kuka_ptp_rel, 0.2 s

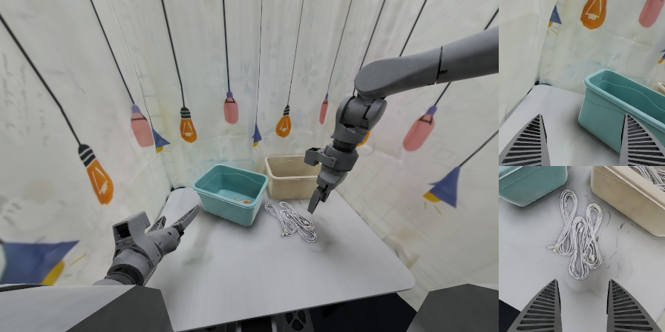R joints 69 -51 -142 -115 133 -66 -19, 255 -235 176, 2 2 -100, 62 -79 0, 77. L joints 141 -17 -9 -167 -16 31 -10, 213 265 172, 93 2 -37, 14 -94 30, 119. Base. Camera -120 26 591, 84 -1 -55, 0 -100 1

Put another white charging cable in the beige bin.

R: PTP_REL {A1 -1.78, A2 0.68, A3 -8.40, A4 -4.50, A5 12.09, A6 14.30, A7 -13.69}
R: GRIP(76.1)
